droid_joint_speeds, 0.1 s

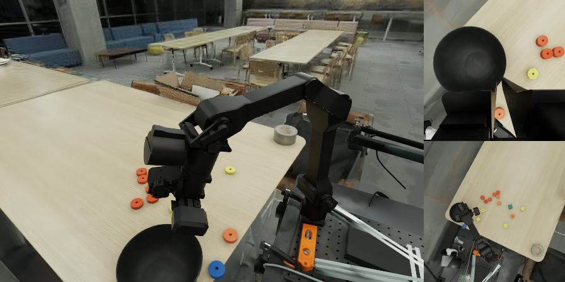R joints 36 99 86 -58 4 11, 323 224 108, 31 14 -94, 42 -91 0, 9. Camera 159 538 515, 23 -82 -52, -96 -27 0

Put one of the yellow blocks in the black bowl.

[-0.31, -0.46, -0.78, 0.34, -0.22, -0.79, 0.47]
